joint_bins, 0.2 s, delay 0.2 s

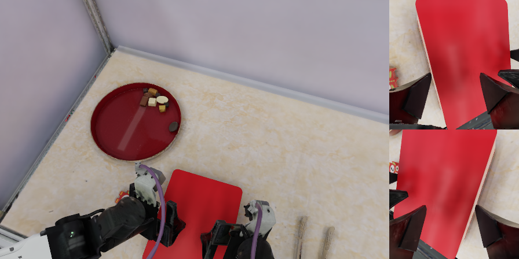R joints 49 74 34 0 6 38, 218 -43 85, 55 52 -66, 28 -85 -43, 89. L joints -44 62 28 -7 -8 -39, 221 99 88, 63 -42 -66, -17 -90 41, 88. Camera 152 1 750, 43 15 -89, 33 -94 0

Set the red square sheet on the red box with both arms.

128 115 142 100 129 129 255 131 116 143 102 131 130 254
